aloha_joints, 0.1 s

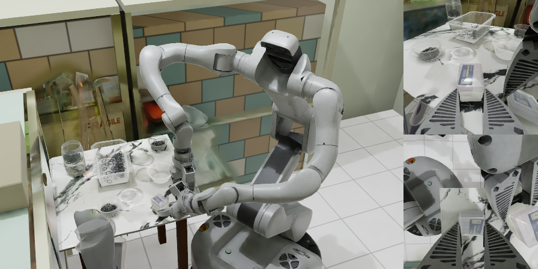R joints 52 -57 -128 -129 103 -60 -25, 328 -202 33, 2 1 -100, 87 -50 1, 50. L joints 9 22 68 -85 -19 26 -44, 428 -218 22, -6 -77 -64, -100 8 0, 52. Base. Camera 1316 727 1276, -63 -53 -56, -64 77 0
[0.163, 0.386, 1.183, -1.482, -0.331, 0.450, -0.768, 0.43, 0.907, -0.999, -2.241, -2.259, 1.796, -1.053, -0.431, 0.42, 0.000, 0.000, 0.000]

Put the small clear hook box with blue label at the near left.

[0.163, 0.386, 1.183, -1.482, -0.331, 0.450, -0.768, 0.37, 0.907, -0.999, -2.241, -2.259, 1.798, -1.055, -0.430, 0.38, 0.000, 0.000, 0.000]
